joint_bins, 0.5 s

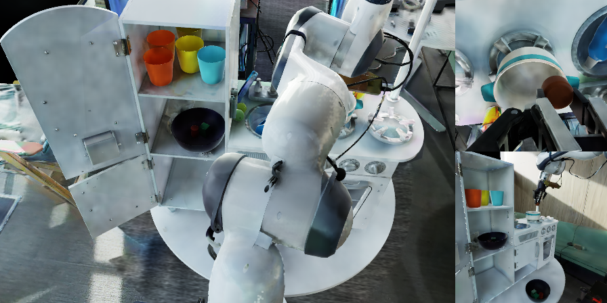R joints 0 10 -15 -89 10 115 -18, 674 -140 620, 28 3 -96, 3 100 4, 30. Camera -204 -18 1320, 65 12 -75, 19 -98 1

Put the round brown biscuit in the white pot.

124 150 129 140 138 140 108 0
